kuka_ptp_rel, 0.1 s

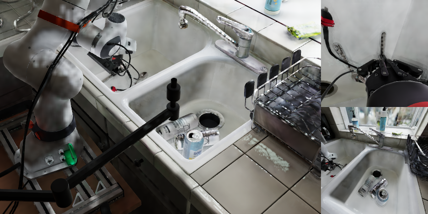R joints 20 40 19 -134 11 184 10, 393 353 -231, 3 25 -97, -20 95 24, 8. Camera -201 -838 832, 42 58 -70, 81 -58 0

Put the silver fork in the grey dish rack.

PTP_REL {A1 -0.40, A2 -1.32, A3 0.35, A4 -0.67, A5 0.07, A6 -0.74, A7 0.10}
GRIP(0.0)
